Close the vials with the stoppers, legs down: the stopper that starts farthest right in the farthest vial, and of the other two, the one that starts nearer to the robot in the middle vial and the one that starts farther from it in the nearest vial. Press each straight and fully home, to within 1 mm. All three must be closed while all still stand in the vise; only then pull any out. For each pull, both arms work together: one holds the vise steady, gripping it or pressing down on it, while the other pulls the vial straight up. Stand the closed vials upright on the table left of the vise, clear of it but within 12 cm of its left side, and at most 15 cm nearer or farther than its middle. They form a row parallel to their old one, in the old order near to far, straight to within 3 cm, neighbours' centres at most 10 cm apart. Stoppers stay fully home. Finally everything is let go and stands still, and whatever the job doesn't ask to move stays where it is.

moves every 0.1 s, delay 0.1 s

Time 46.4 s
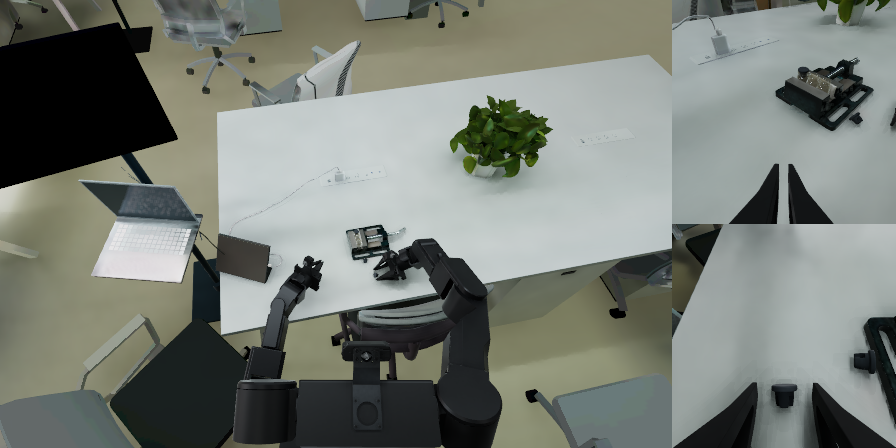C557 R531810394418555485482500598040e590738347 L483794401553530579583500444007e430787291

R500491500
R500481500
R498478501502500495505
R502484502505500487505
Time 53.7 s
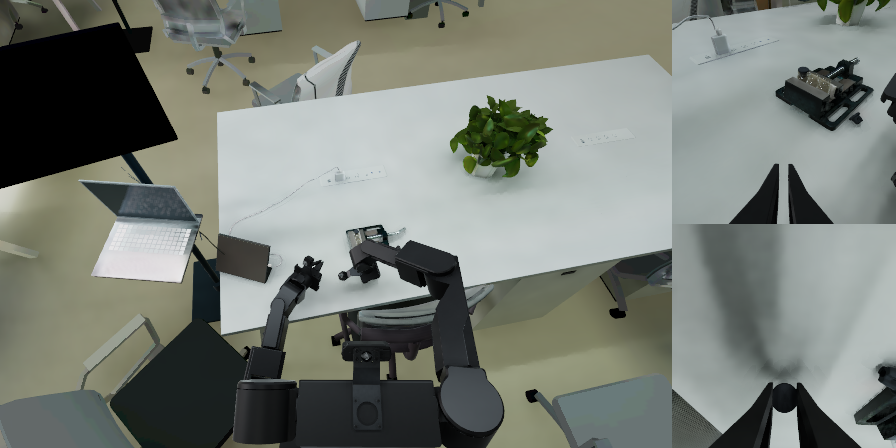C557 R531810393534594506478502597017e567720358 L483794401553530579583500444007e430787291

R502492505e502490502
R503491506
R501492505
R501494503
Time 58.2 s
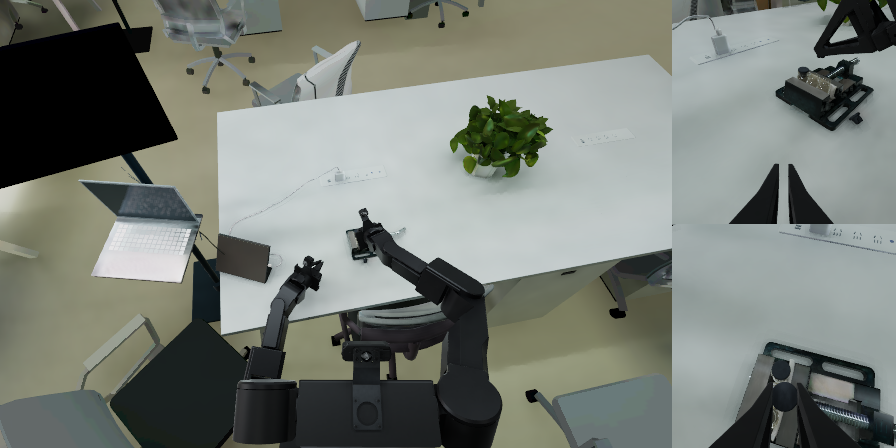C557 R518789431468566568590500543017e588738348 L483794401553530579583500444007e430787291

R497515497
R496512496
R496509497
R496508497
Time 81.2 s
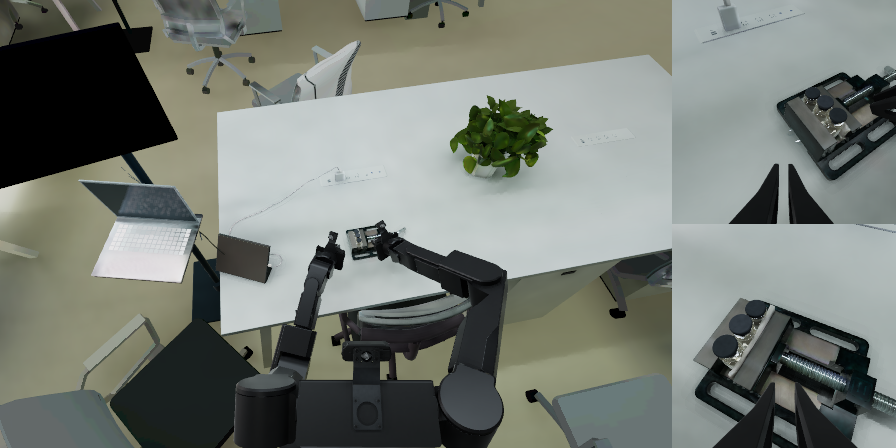C557 R532800425453563562581502559007e596722351 L499789416532552579593498464007e453785309

R510506507 L528498518492493503500e522484531
R503506502 L534496517493495501500e518482532
R502504502 L530498512495497503500
R502504500 L525505507495497502500
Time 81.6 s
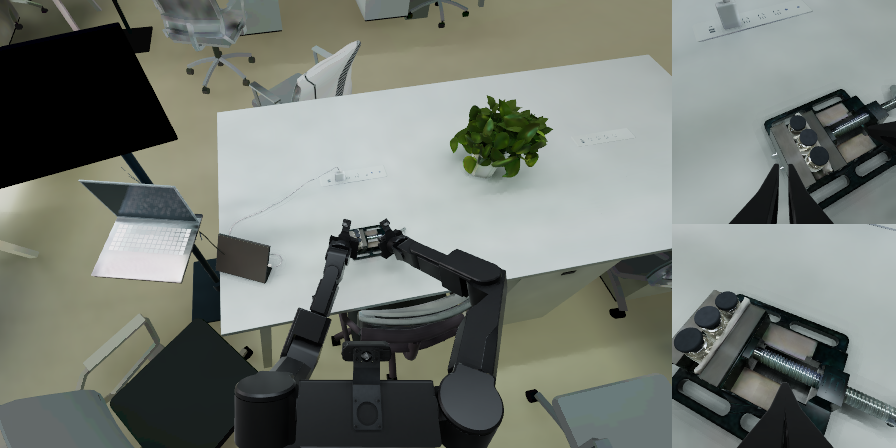C557 R536801428455564563581500558000e595722351 L508787423522560577597498474007e461780319

R502504499 L524509503495498501500
R502504499 L519507504496498501500e506489514
R502504499 L516503504497499501500e501488516
R501504499 L513501504499501503500
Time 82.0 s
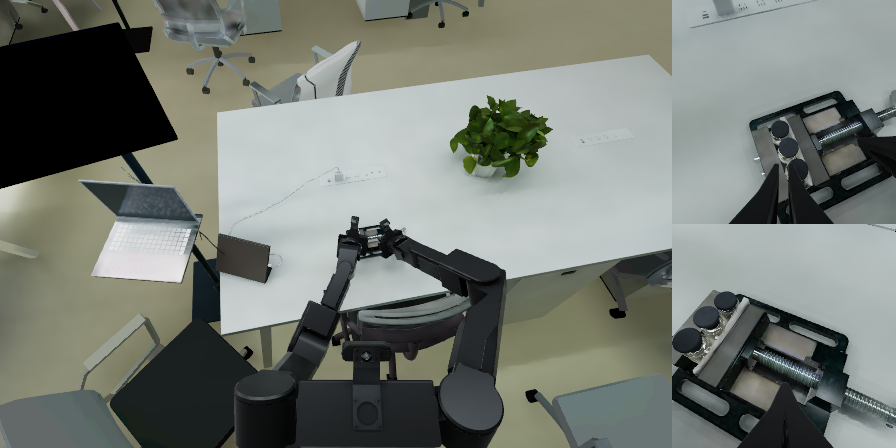C557 R536801428455564563581500558000e595722351 L515789424518564574598497479007e467776324

R501503499 L504504504498498502500
L505505503498498502500
L508504502e498492510
L510503501e495492510
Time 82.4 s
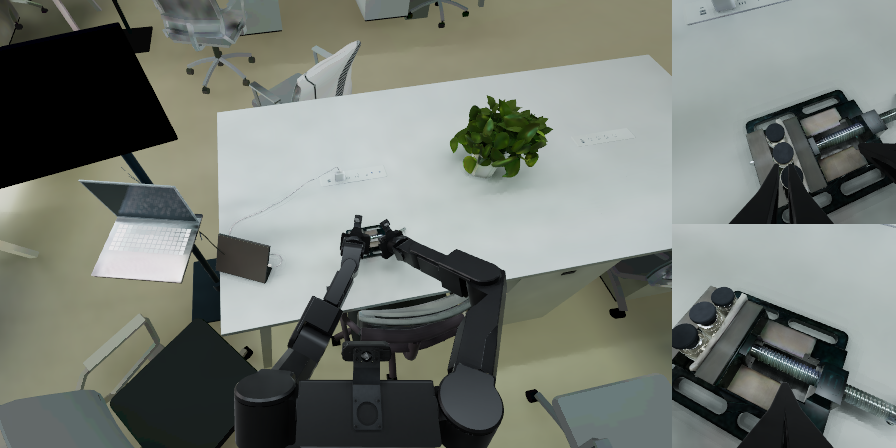C557 R536802428456564563582500558000e595722351 L516791426514566573598499482007e467774327

L504502501
L492504502
L493503502
L496502502
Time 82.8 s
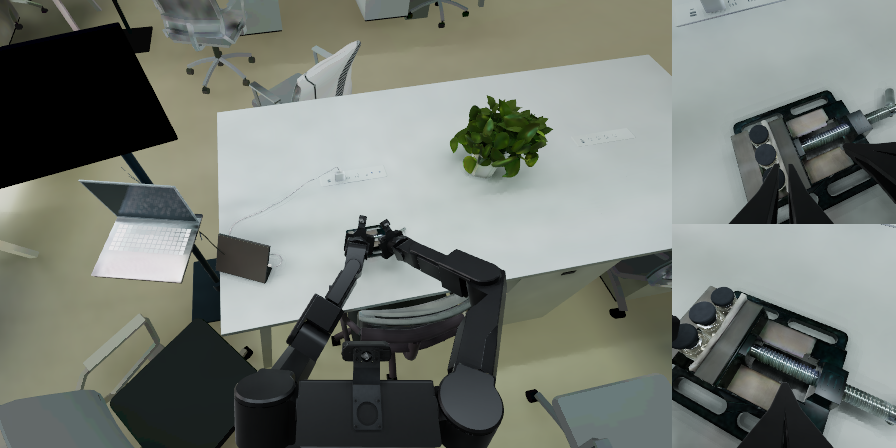C557 R536802428456564563582500558000e595722351 L519791425516566574598500480007e467773329

L496502502
L496502502
L496500502
L498499501
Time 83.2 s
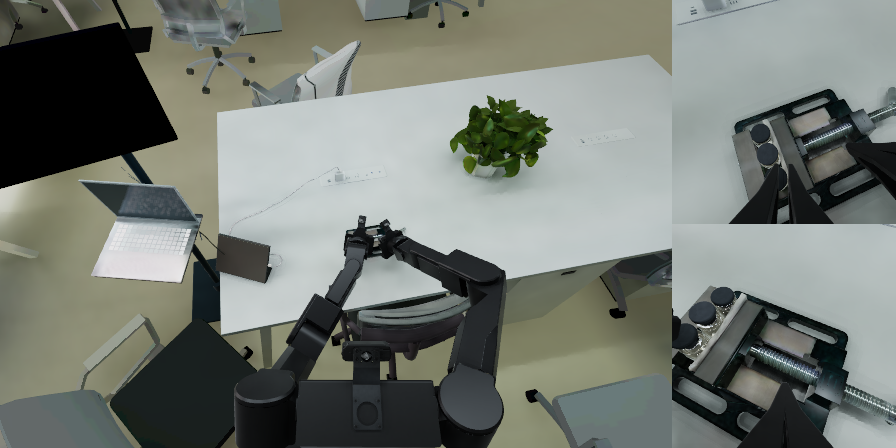C557 R536802428456564563582500558000e595722351 L519791426515566573598500480007e466773329

hold
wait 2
R499504499 L498505500
R499507498 L496510499
R499508497 L496513498
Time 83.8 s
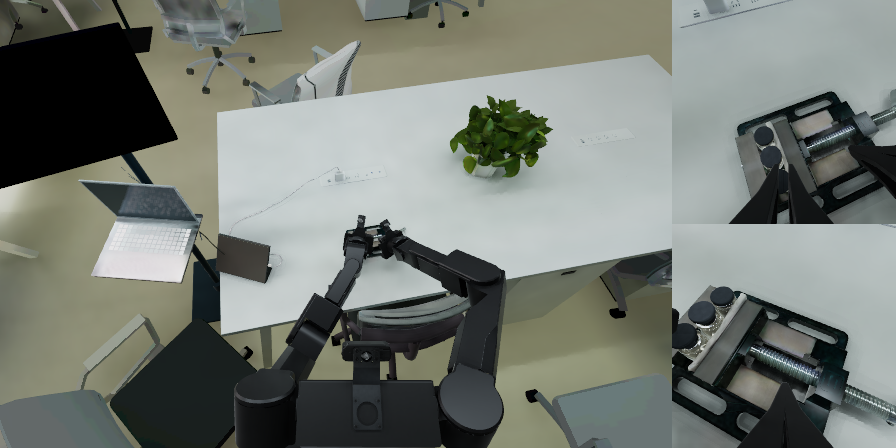C557 R536802428456564563582500558000e595723351 L518791426515565574598500480007e466772329

R499507498 L497513497
R500505499 L499515495497500500500e492499502
R500505498 L499518493496500500500e491499502
R501505497499500500500 L495519494498500503500
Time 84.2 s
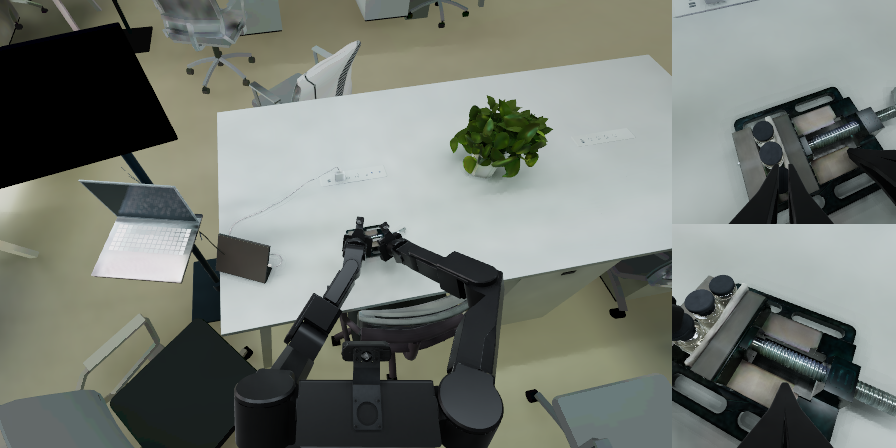C557 R536805427456564563582500558000e594724351 L518795426516566573598499480007e465772329

R502507496498500499500 L496517495497499501500
R502508495 L497519494496500501500
R502511493497500499500 L497520493496500501500e494500500
R502513491497499499500 L496520493496500501500e493499501
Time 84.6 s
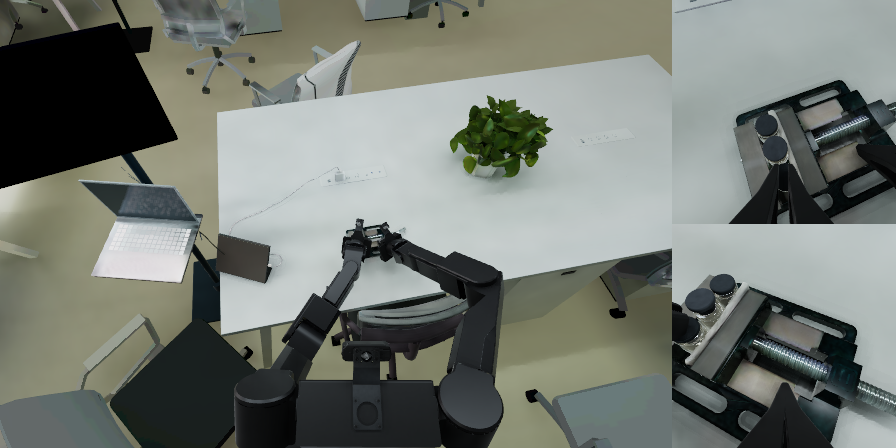C557 R535805427455564563581500558000e594724351 L517797426515567573598499481007e463772330

R503515490497499498500 L497519493496501503500
R503518489496500498500 L499505496498500501500
R503520487495500498500 L501490500500500500500
R503520487495500498500 L502489501
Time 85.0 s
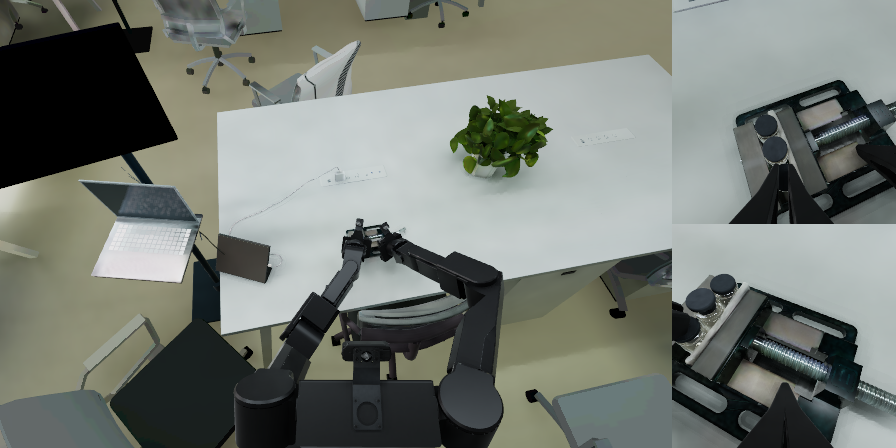C557 R535805427455564563581500558000e594724351 L517797426515567572598500480007e462771332

R504522486495500498500 L500491511
R504525484495499497500 L498492522e497482518
R504526483494499497500 L497498517e496484516
R504528482494500497500 L495505506501500503500
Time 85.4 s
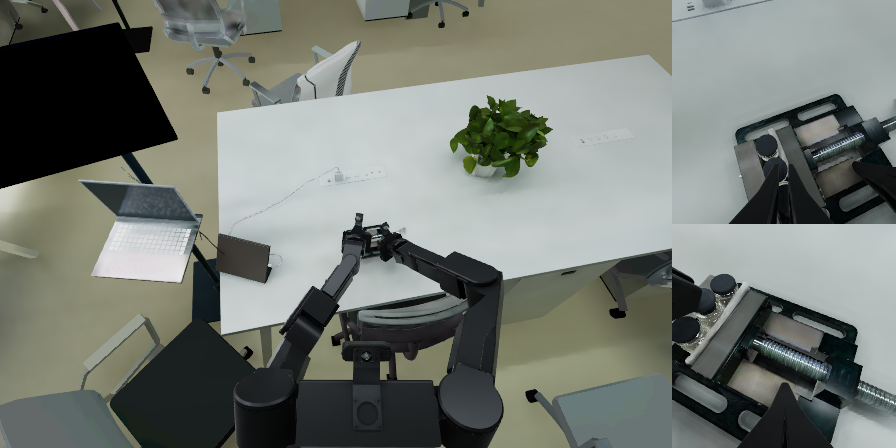C557 R535805427455564562581500558000e594724351 L517793431516566573598498480007e462767335

R505529481494500497500 L497516496
R504531479493499497500 L499522492497500501500
R504531480493499497500 L498526489495500501500
R505531480493500497500 L499526488494500501500
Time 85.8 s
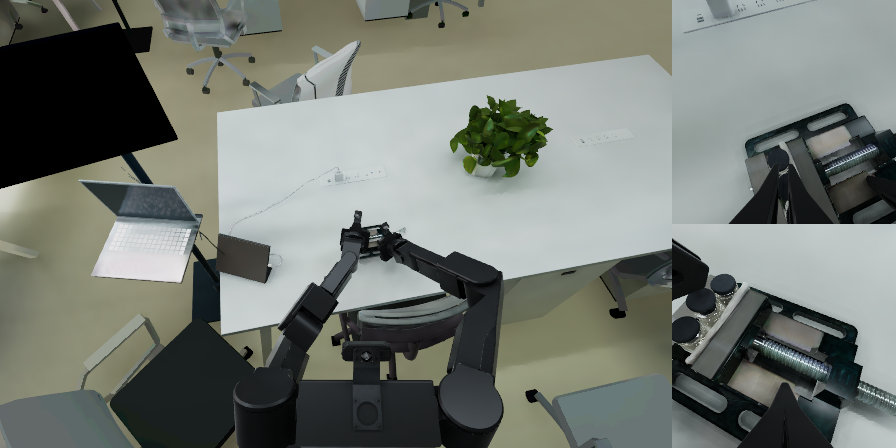C557 R535805427455564562581500558000e594724351 L516794432514565574598500481007e461765337

R505531480493500497500 L499524489495500500500e496502498
R504531480493499497500 L499525489495500500500e496502499
R505531480493500497500 L496520492497500503500
R505531480494500496500 L496519492496500502500
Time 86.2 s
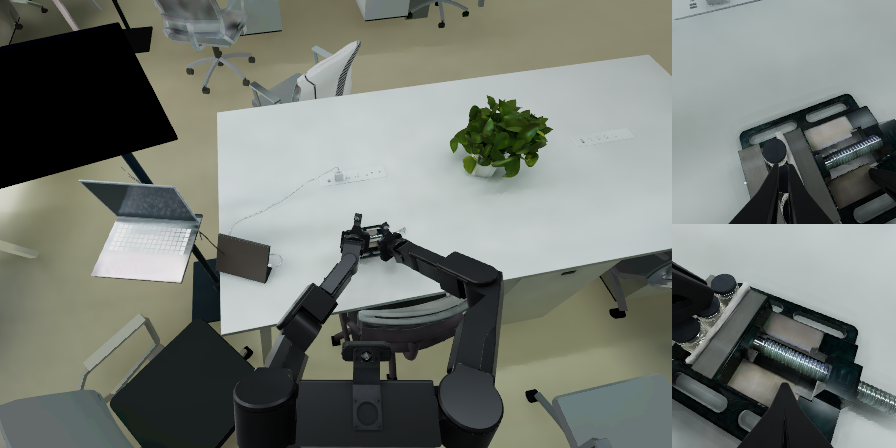C557 R535805427454564562581501559000e594724351 L516797431515566573598499481007e460765337

R504531480493500497500 L499505496498500501500
R504530480493499497500 L500491500500500501500
R504531480493499497500 L502489500
R505531480494500496500 L500491511
